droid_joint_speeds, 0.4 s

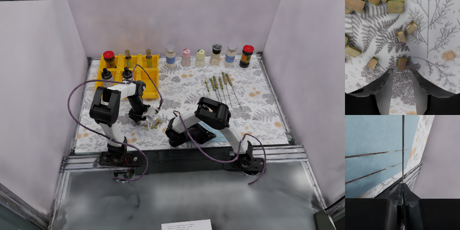R joints 76 124 70 -88 44 61, 135 -156 46, 54 -72 -43, 27 -34 90, 1. L joints -16 86 51 -58 15 99, 221 233 37, -11 -24 -97, -92 40 0, 28. Camera -593 17 1155, 61 3 -79, 4 -100 0

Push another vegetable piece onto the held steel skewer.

[0.00, 0.00, 0.00, 0.00, 0.00, 0.00, 1.00, -0.01, 0.00, -0.11, 0.14, 0.00, 0.00, 0.70]
